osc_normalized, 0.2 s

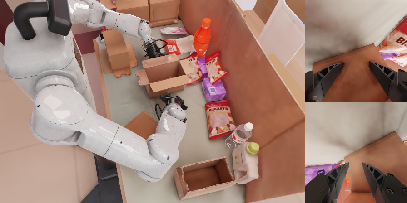R 441 47 62, 32 78 -54, -80 53 30, 39. L 434 217 52, 21 -81 -55, 94 2 33, 83. Camera 159 -496 993, 15 49 -86, 96 -28 0

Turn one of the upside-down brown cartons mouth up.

[-0.003, -0.016, 0.013, 0.000, 0.000, 0.000, 0.12, 0.004, -0.001, 0.006, 0.000, 0.000, 0.000, -0.83]
